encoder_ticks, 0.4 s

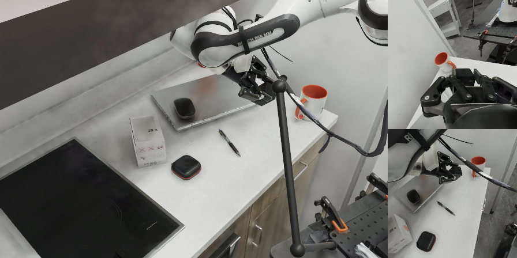R joints -13 52 51 -82 -58 62 10, 537 61 163, -39 -71 -58, -63 67 -40, 49. Camera -166 723 812, 66 -38 -65, -50 -87 0
1898,2635,2631,1113,1388,2751,2167,49

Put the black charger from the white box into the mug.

1880,2621,2595,1082,1317,2687,2014,8
